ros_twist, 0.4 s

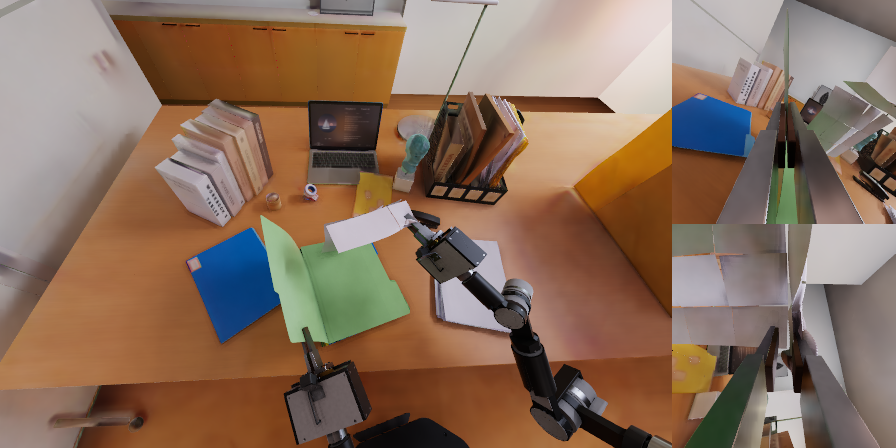R 744 -75 267, 89 43 14, -12 -6 99, 9. L 572 225 201, 99 11 11, 5 -88 47, 1. Base. Camera 482 208 745, 52 -19 -83, -28 -96 4

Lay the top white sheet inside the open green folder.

right_twist: {linear: {x: 0.009, y: 0.020, z: 0.000}, angular: {x: 0.00, y: 0.00, z: 0.00}}
right_gripper: {position: 0.004}
left_twist: {linear: {x: 0.000, y: 0.000, z: 0.000}, angular: {x: 0.00, y: 0.00, z: 0.00}}
left_gripper: {position: 0.000}
cmd_vel: {linear: {x: 0.000, y: 0.000}, angular: {z: 0.000}}
